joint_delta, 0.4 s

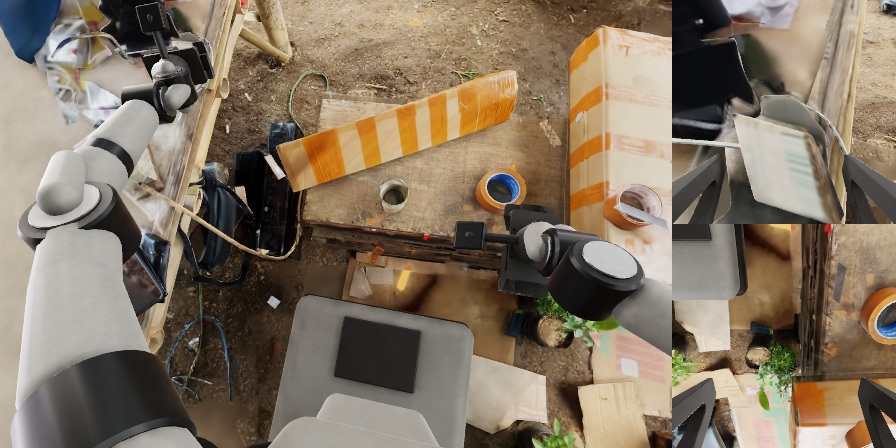R joints -53 73 -75 -142 -8 58 -57, 305 -179 293, 1 -1 -100, 100 1 1, 89. L joints -57 41 -69 -40 94 1 3, 609 488 306, 80 26 -54, 31 -95 0, 73. Camera 162 28 919, 23 14 -96, 19 -98 -10

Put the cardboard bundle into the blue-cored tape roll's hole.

L498456499569497500473501
